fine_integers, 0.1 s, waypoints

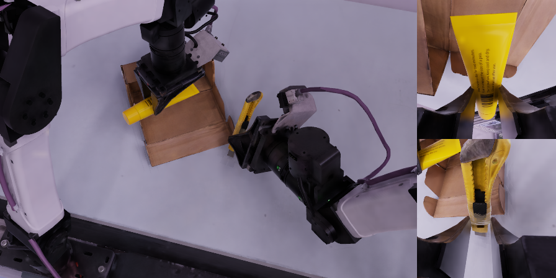R 280 45 72, 67 69 -27, 56 -71 -42, 25. L 302 214 98, 2 3 -100, -63 -78 -4, 27. Camera -112 3 723, 49 13 -86, 25 -97 0
27962,4471,7233,-20295,-3587,-12703,2457,30222,21414,9760,-29258,10330,-155,2714

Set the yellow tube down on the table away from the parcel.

28737,7506,7194,-20265,-3560,-12773,0,24861,27021,10184,-30459,6882,63,2044
